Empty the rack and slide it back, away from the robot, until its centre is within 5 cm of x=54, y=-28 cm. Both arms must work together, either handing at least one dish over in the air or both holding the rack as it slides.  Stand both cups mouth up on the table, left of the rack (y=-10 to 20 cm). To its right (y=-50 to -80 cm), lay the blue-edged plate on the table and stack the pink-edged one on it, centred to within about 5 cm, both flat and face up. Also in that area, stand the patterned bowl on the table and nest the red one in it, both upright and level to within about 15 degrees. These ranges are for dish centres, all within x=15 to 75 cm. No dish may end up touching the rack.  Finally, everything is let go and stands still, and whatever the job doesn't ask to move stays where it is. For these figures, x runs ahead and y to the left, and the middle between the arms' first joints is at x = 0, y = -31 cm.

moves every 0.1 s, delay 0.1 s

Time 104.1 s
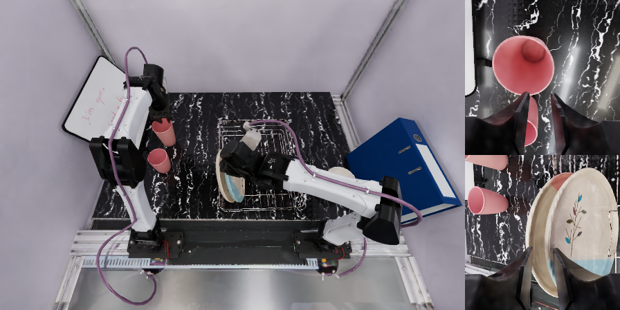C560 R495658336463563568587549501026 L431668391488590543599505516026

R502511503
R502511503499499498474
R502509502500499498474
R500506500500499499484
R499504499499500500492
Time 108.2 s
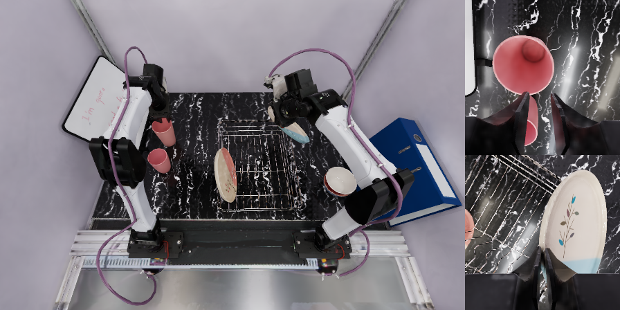C560 R542649375469575558582491556006 L431668391489589543599505516026

R527473536525482493494
R518467530524485495494
R516469533524485494494
R516474535524484494494
R520481539523483493494
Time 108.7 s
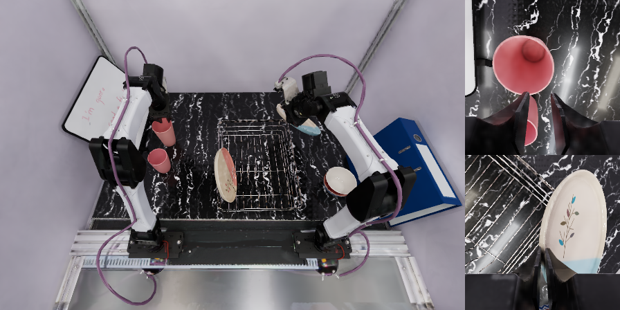C560 R553654381466574558572482566006 L431668391489589543599505516026

R516479535522487494494
R518480536522487494494
R518479537523485494494
R520480541524482494494
R515474537524486495494
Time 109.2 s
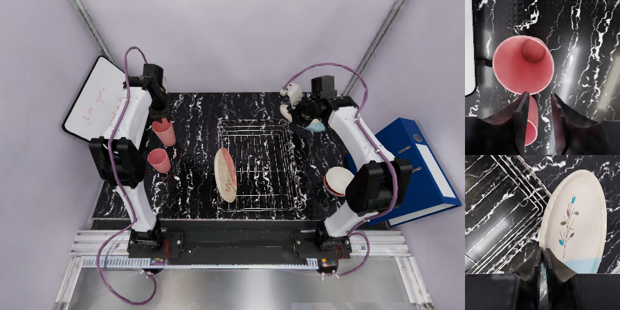C560 R562663387463575555562476575006 L431668391489589543599505516026

R516478537524485494494
R515479537525484493494
R519481541526481493494
R514476539525484494494
R517478539525484494494
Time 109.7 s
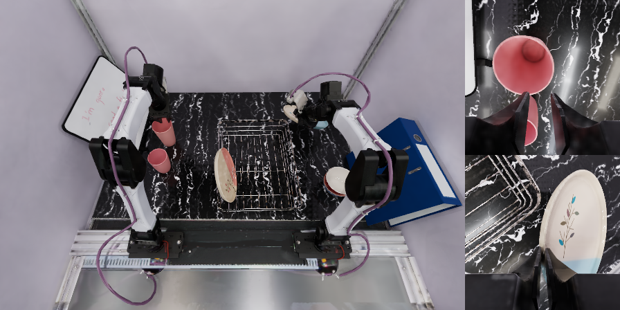C560 R571673393459574554551470581006 L431668391489589543599505516026

R517478539526483494494
R518481542528480494494
R514477540526483495494
R516479540527483494494
R515479540528481494494
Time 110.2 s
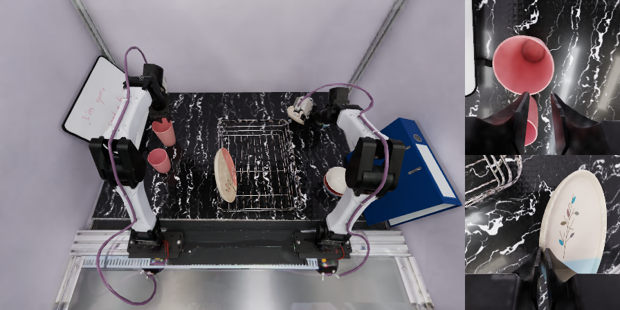C560 R580683399455573553540463584006 L431668391489589543599505517026

R517481543530479494494
R512474540528482494494
R512474538528483494494
R509471536527483495494
R507472535527483496494
